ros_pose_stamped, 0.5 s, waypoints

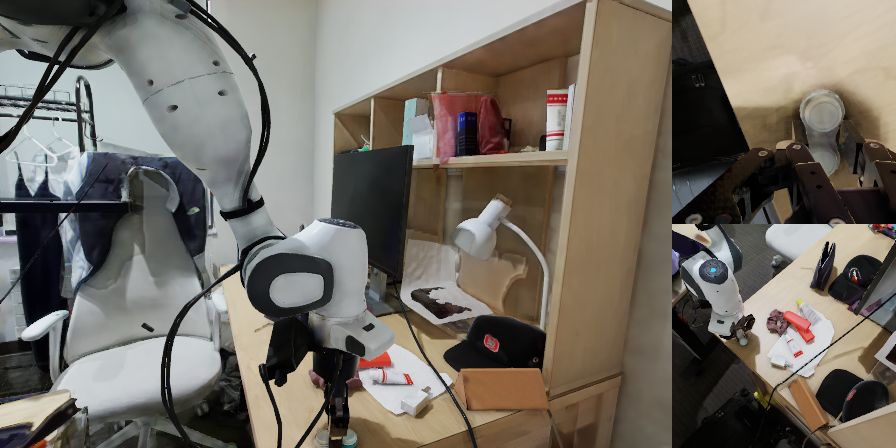R 510 -113 17, 0 0 -100, 48 88 1, 30. Camera 240 -503 426, 55 82 -14, 83 -56 2
pose: {position: {x: 0.5100, y: -0.1126, z: 0.0172}, orientation: {x: 0.248, y: 0.969, z: 0.003, w: 0.001}}
gripper: {position: 0.0302}

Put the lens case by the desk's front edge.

pose: {position: {x: 0.5061, y: -0.1064, z: 0.0617}, orientation: {x: 0.249, y: 0.968, z: 0.001, w: 0.001}}
gripper: {position: 0.0000}
